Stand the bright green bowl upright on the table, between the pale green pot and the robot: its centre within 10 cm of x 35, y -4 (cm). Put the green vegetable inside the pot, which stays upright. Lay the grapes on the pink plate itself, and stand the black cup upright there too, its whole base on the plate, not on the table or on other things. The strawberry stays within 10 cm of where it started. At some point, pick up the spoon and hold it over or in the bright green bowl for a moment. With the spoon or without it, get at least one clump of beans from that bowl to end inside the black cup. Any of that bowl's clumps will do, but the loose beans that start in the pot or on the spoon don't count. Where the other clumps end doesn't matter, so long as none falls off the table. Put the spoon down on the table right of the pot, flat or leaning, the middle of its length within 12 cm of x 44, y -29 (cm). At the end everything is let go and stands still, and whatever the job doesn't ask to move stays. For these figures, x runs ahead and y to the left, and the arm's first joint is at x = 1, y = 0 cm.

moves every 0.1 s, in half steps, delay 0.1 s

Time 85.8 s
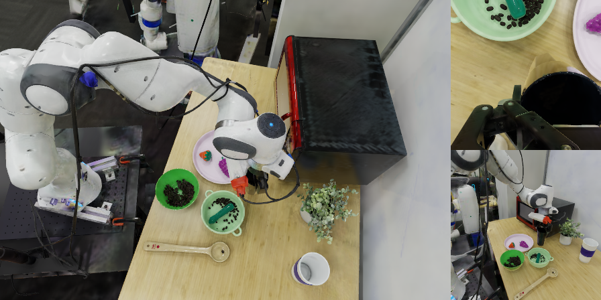C563 R526733340498600501480499598076e422610349

R448466581499500494490
R449468583499500494490
R451468584498500493490
R451468587499500492490
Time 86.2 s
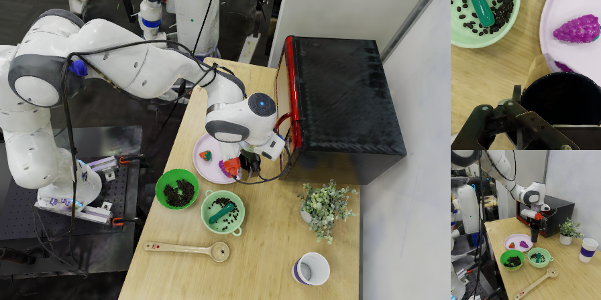C563 R519729354496600500478499598076e416606352

R453468588501498493490
R454468587501498493490
R455470585501500493490
R454470584499500492490
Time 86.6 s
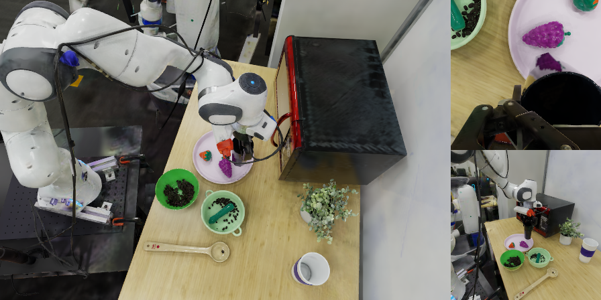C563 R514727366496600500476499597076e412604353

R452480585501500493490
R452490585501498493490
R461514569501500493490
R468534554499502492490
